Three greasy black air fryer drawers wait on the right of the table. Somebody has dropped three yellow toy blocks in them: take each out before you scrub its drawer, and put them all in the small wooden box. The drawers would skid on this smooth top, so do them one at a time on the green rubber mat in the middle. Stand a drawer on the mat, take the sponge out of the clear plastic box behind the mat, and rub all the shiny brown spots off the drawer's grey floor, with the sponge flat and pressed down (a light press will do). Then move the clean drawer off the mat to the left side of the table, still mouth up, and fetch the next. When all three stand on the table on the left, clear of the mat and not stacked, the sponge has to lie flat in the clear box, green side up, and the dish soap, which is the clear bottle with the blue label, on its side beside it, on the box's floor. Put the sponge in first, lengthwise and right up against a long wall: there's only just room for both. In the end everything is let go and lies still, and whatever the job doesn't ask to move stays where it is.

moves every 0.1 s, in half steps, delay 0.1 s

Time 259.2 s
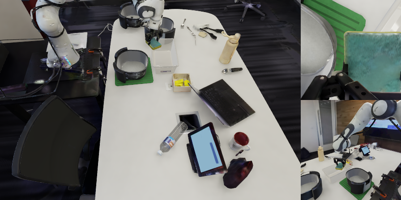C557 R509737537489599497588511547070e422603514

R570514557497554512490
R571524559497554512490
R571534559497554512490
R559562553499544511490
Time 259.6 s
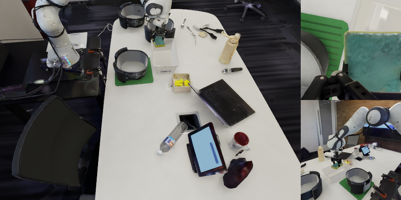C557 R517738542486599496596514524070e426612518

R547586547500534510490
R535596539502526509490
R520604530505516509490
R511604524506510508490
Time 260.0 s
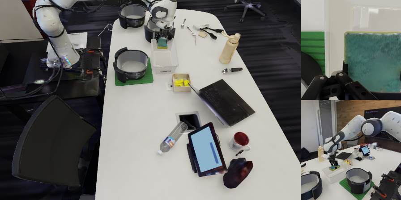C557 R524748546484599496599516506070e431626520

R504602522506504508490
R500598520508504507490
R497590520508504507490
R499570518509504505490
